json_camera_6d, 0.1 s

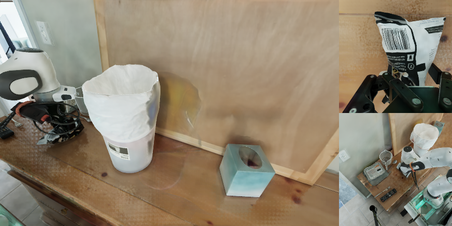R -449 86 703, -6 82 56, -92 -27 28, 72. Camera 525, 5 -82 -56
{"arm": {"position": [-0.449, 0.086, 0.703], "rotation": [-0.384, 0.501, -0.775, -0.921, -0.266, 0.284], "gripper": 0.072}}

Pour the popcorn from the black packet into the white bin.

{"arm": {"position": [-0.448, 0.089, 0.703], "rotation": [-0.374, 0.507, -0.776, -0.926, -0.253, 0.281], "gripper": 0.055}}
